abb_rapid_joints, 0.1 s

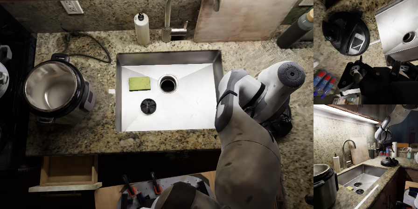R joints -30 6 -13 -124 4 143 -16, 444 -415 138, 17 -15 -97, 48 88 -5, 88. Camera 242 4 989, 23 -4 -97, -15 -99 0
MoveAbsJ [-30.3,5.9,-13.1,-124.0,3.9,142.9,-16.1], vmax, fine, tool0;
g_MoveTo 87.6;

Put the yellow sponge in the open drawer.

MoveAbsJ [-27.7,12.4,-8.1,-120.1,10.2,142.8,-35.0], vmax, fine, tool0;
